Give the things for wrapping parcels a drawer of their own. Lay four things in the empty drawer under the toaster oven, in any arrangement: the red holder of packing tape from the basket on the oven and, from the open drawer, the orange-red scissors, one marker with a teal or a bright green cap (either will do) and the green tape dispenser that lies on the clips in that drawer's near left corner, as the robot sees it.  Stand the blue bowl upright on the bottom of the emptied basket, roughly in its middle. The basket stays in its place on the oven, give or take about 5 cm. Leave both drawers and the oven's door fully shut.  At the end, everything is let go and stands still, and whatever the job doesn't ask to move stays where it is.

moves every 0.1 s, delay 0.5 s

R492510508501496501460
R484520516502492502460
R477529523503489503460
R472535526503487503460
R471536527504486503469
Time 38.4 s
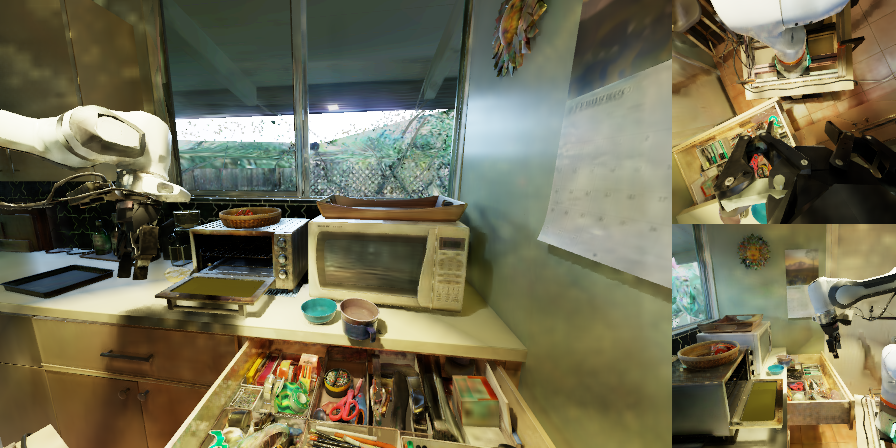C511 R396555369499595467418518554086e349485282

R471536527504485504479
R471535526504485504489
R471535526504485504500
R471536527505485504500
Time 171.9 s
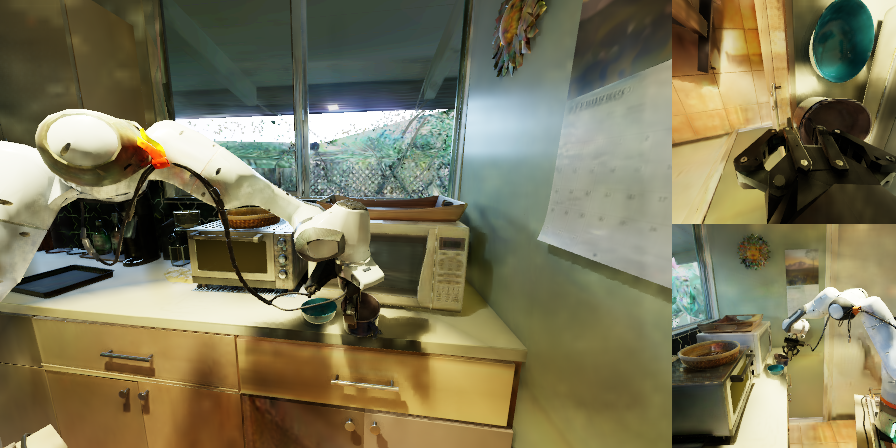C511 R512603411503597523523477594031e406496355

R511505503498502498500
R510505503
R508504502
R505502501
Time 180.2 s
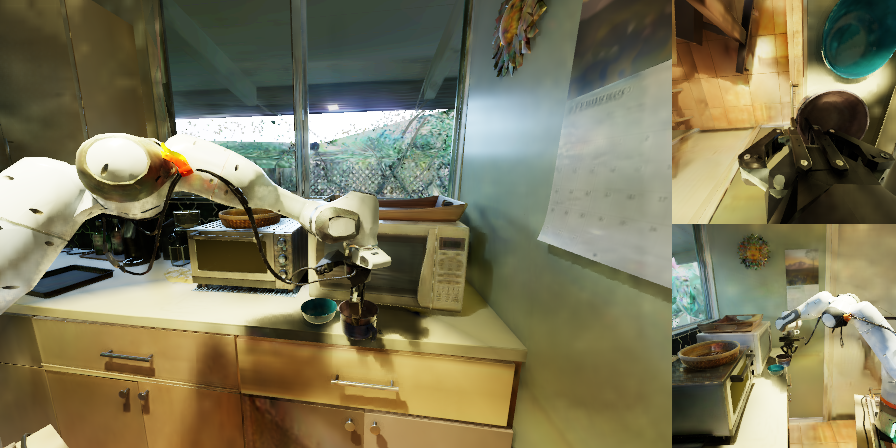C511 R514600408496600498522503597019e410504361

R499501499500500500513
R499501499500500500513
R499501499500500500510
hold
hold
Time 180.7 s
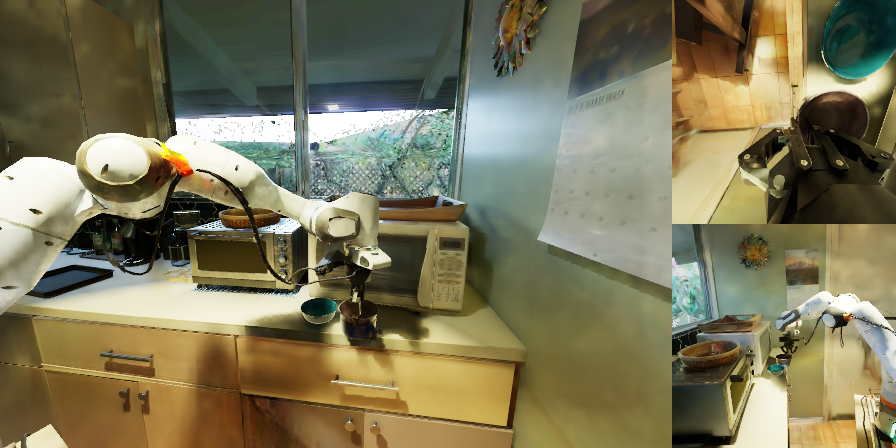C511 R514600408495600498522503598019e410504361

hold
hold
hold
hold
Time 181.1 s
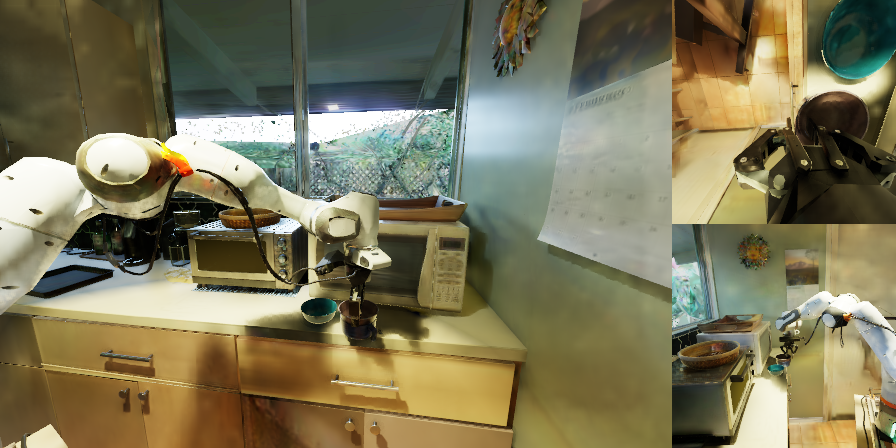C511 R513600408495600498522503598032e410504361

hold
R501485501
R501470501
R493462504501499499500
R486459505502499499500
R474470507504498498506
R464483509505498497506
R457494510506498497500
R454500510507498496500
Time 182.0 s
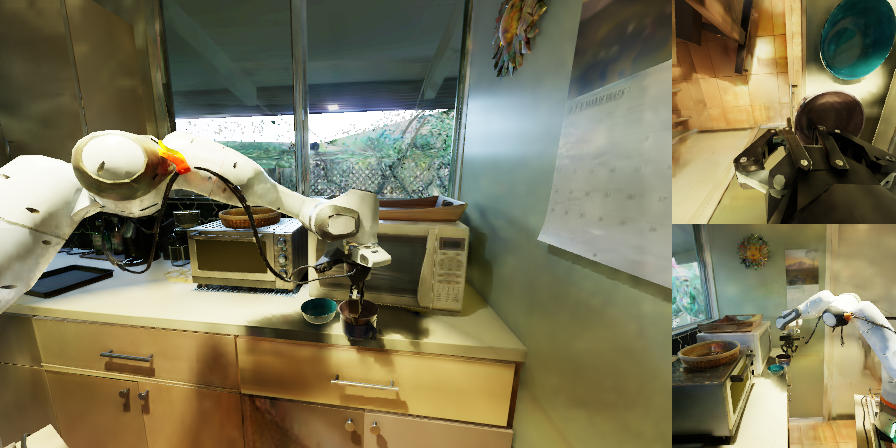C511 R513596409496600501522500598032e409501359

R454504510508499496500
R455506510509499496500
R467505504507500497500
R472508504507500497500
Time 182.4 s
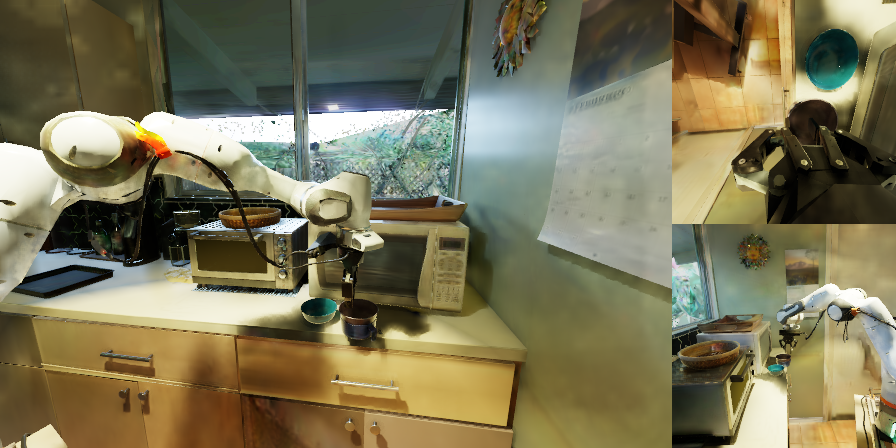C511 R506587413497600508519493598038e403495354

R478510504506500497500
R481511505507500497500
R487509505505500498500
R491509504505500498500
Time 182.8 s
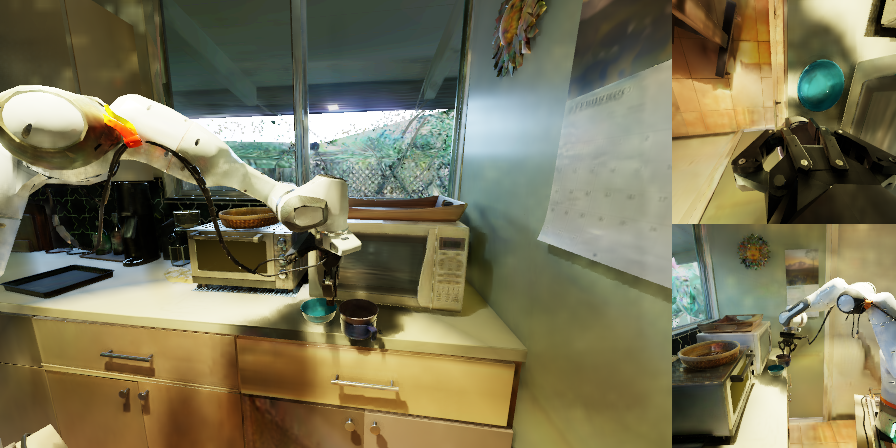C511 R493589418500598518516483597038e396488348

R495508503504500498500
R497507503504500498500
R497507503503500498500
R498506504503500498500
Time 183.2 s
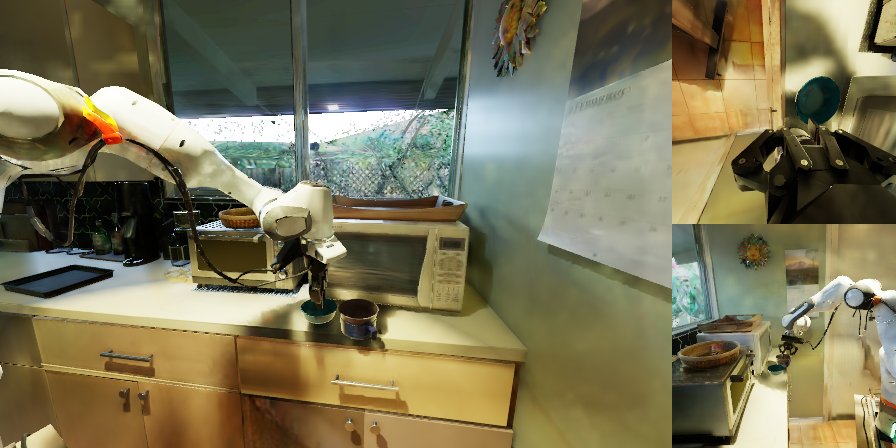C511 R487593420502597523515477596038e393485344

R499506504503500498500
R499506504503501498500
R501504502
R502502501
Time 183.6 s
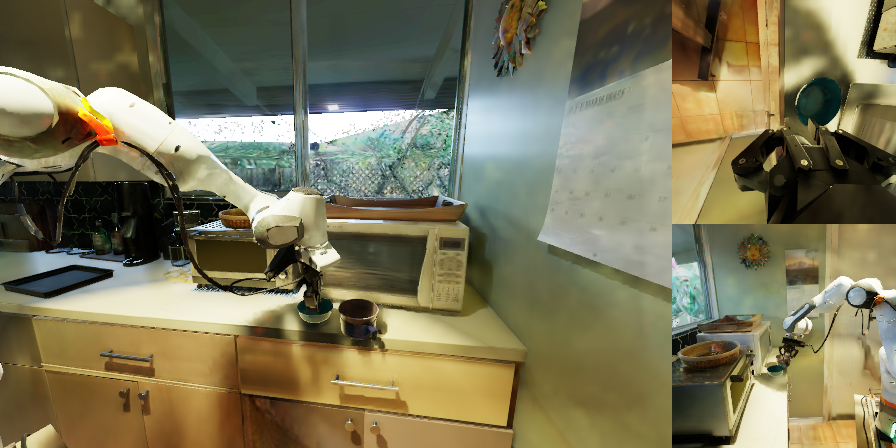C511 R485595421502596526514474595038e392484343

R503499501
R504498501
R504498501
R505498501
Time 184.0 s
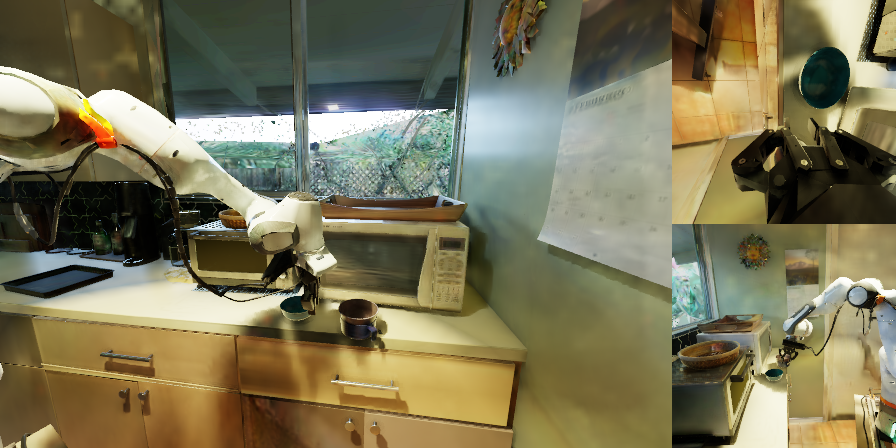C511 R483598422503596529514471595038e392484343

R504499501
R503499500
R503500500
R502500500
